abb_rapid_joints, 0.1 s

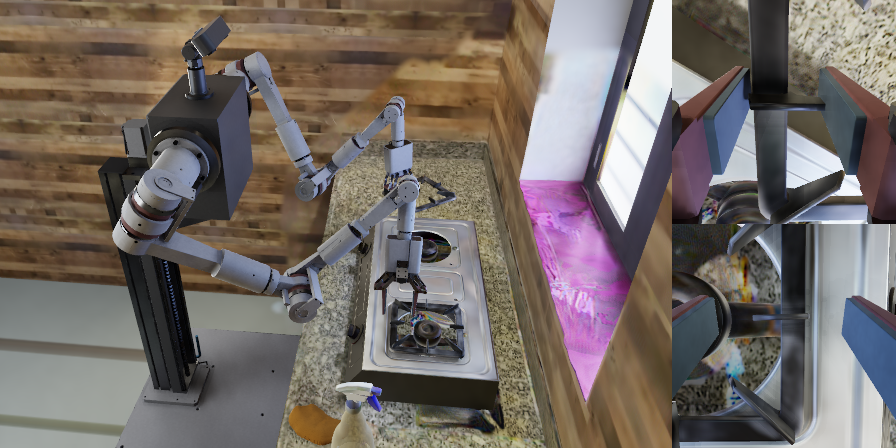R joints 147 -103 -99 -73 -25 134 89, 514 -232 185, -1 -33 -94, -100 0 1, 63. L joints -118 -106 101 -109 9 134 -135, 506 306 176, 8 -5 -100, 81 58 4, 36. Camera 479 -1310 1176, -9 82 -56, 99 11 0
T_ROB_R: MoveAbsJ [146.7,-103.0,-99.2,-73.3,-25.2,134.2,88.7], vmax, fine, tool0;
T_ROB_R: g_MoveTo 63.2;
T_ROB_L: MoveAbsJ [-118.2,-105.7,101.3,-109.1,9.5,134.1,-135.1], vmax, fine, tool0;
T_ROB_L: g_MoveTo 36.1;

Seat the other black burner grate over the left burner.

T_ROB_R: g_MoveTo 64.0;
T_ROB_L: MoveAbsJ [-121.6,-106.8,112.8,-100.7,0.8,131.6,-134.9], vmax, fine, tool0;
T_ROB_L: g_MoveTo 0.0;
